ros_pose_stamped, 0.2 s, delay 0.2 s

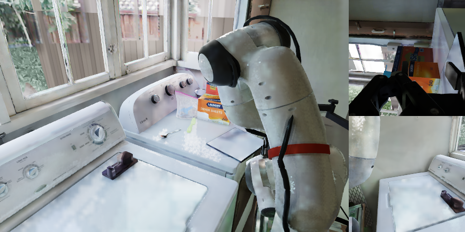R 92 -437 73, 13 -98 12, 2 -12 -99, 57. Camera 130 475 606, 34 -83 -44, -93 -38 0
pose: {position: {x: 0.0916, y: -0.4371, z: 0.0734}, orientation: {x: -0.042, y: 0.662, z: -0.747, w: 0.051}}
gripper: {position: 0.0568}

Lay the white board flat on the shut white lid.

pose: {position: {x: 0.0957, y: -0.4430, z: 0.0765}, orientation: {x: -0.043, y: 0.654, z: -0.754, w: 0.049}}
gripper: {position: 0.0576}
